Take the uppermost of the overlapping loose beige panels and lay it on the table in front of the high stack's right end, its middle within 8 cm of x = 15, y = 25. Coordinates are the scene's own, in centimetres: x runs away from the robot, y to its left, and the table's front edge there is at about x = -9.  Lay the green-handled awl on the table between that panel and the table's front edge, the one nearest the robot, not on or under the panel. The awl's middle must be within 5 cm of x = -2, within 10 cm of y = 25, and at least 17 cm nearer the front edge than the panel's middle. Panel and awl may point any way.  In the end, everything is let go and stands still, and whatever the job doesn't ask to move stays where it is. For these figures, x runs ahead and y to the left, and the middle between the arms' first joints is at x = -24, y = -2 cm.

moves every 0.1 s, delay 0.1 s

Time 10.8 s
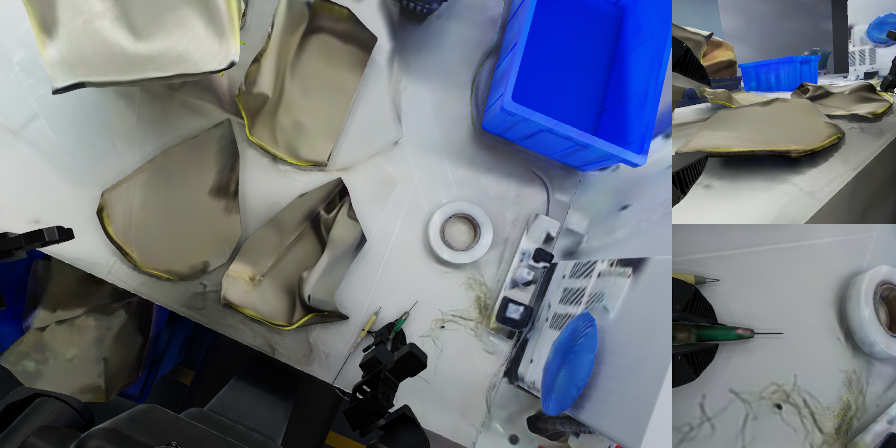C584 R530775218530581550574514434018e502730108 L353755273593524529474597502059e322688205

R492466501501493500490e522497501
R485455500501488500490e533496501
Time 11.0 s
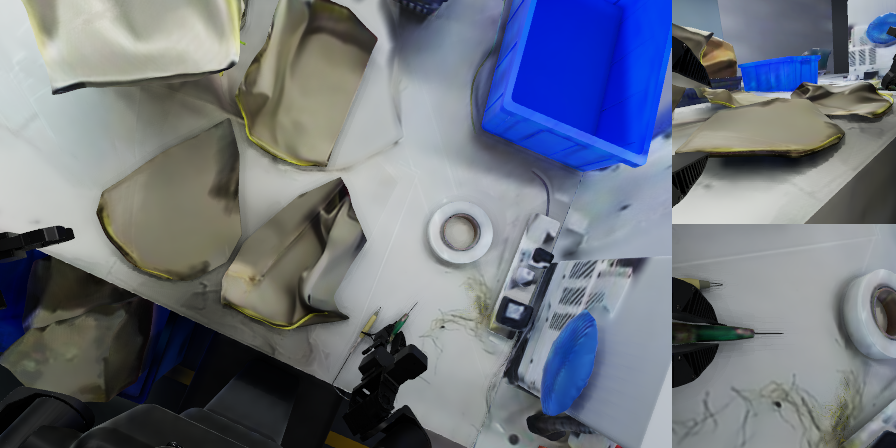C584 R528771217528582550575514436018e504730109 L353755273593524529474597502059e322688205

R477459499501481498490
R468466499502476498490
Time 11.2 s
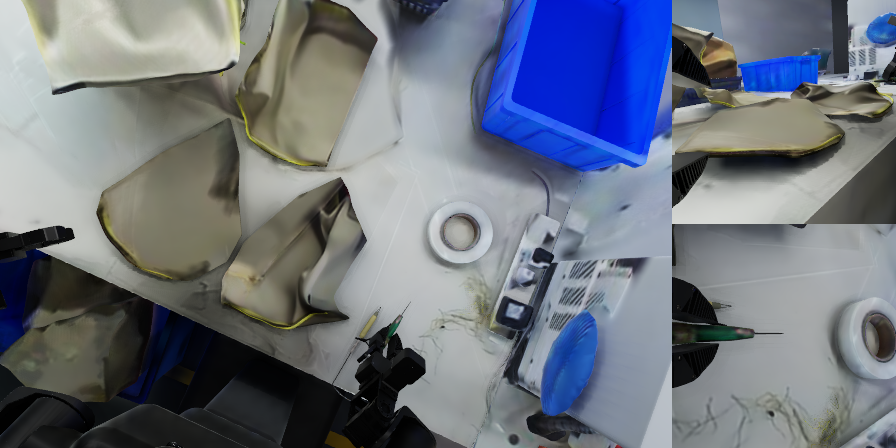C584 R524762217522582553582514444018e511729109 L353755273593524529474597502059e322688205

R462476499501474499490
R459482500501474499490
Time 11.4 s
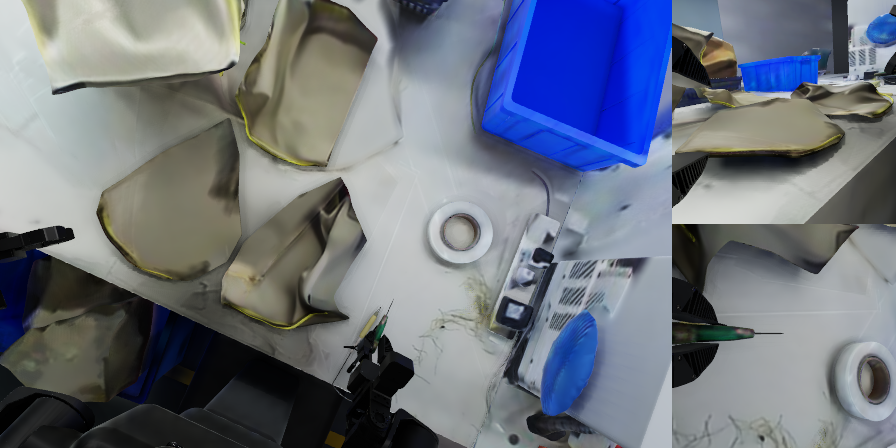C584 R516756216512582557591514460018e518728109 L353755273593524529474597502059e322688205

R454487502501475499490
R451489503501475500490e540490523
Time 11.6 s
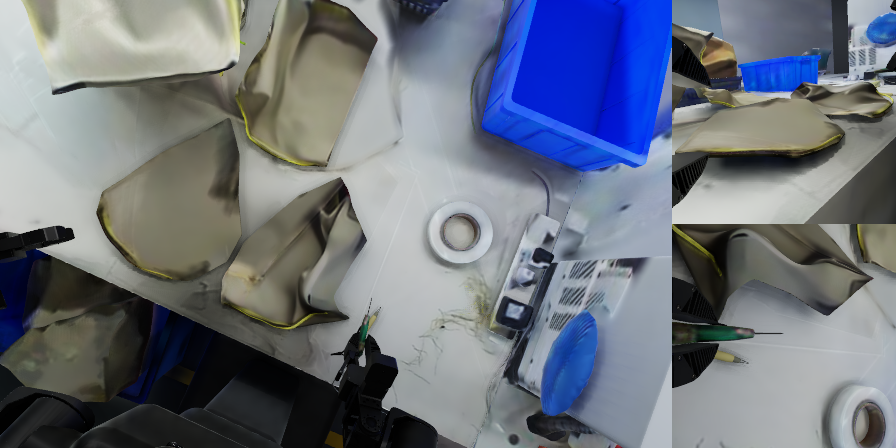C584 R507753216502581558596514477018e525726112 L353755273593524529474597502059e322688205

R447492505501475500490e542490532
R447494505500475499490
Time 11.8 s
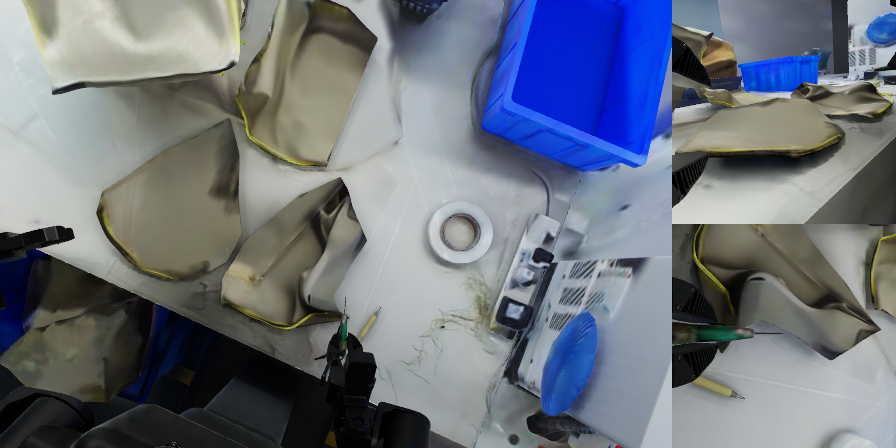C584 R494751217489581557599514499018e534725120 L353755273593524529474597502059e322688205

R444496506500475500490
R446498509501476500490
